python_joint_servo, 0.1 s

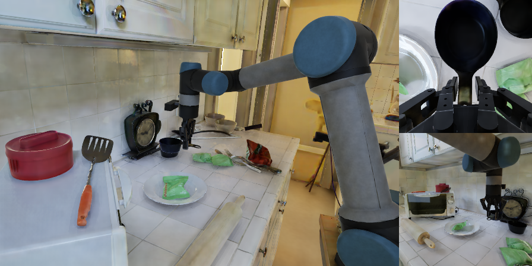R joints -229 -65 83 -108 -90 -34, 526 -404 115, 0 0 -100, -26 -97 0, 27. Camera 496 523 461, -2 -95 -31, -100 0 6
arm.servo_j([-4.000, -1.141, 1.453, -1.885, -1.570, -0.595])
arm.gripper.move(0.027)

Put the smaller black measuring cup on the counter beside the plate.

arm.servo_j([-3.990, -1.143, 1.464, -1.891, -1.570, -0.586])
arm.gripper.move(0.000)
